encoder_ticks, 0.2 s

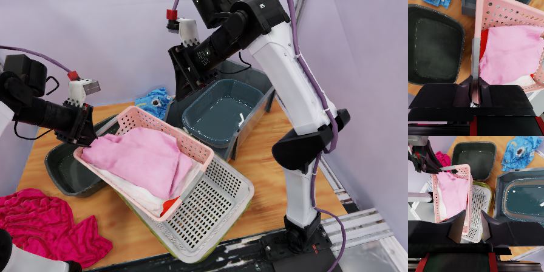R joints 30 112 150 -86 -22 0, 317 -47 369, 33 64 -69, 69 -67 -29, 40. L joints -6 88 97 -76 31 27, 295 199 264, 27 -55 -79, -68 -69 25, 10. Camera -121 -3 717, 63 -14 -76, -21 -98 0
2394,3327,3759,1067,1792,2045,40,1976,3051,3157,1180,2406,2361,10

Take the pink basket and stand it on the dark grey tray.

2386,3316,3747,1022,1787,2038,41,1976,3051,3157,1180,2406,2361,0
